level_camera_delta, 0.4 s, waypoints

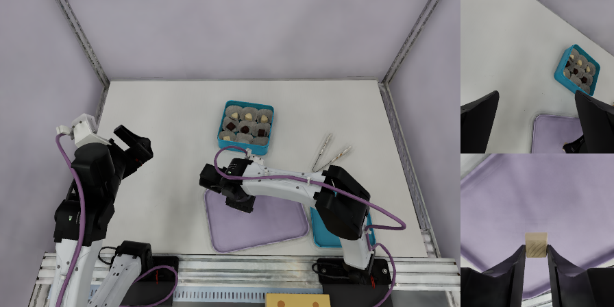R 12 898 340, 18 93 32, 93 -5 -37, 24. L -265 653 396, -8 37 92, 85 -46 26, 86. Camera 965, -3 86 50, 100 3 0

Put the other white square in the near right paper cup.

R543454655501484498490 L500500500
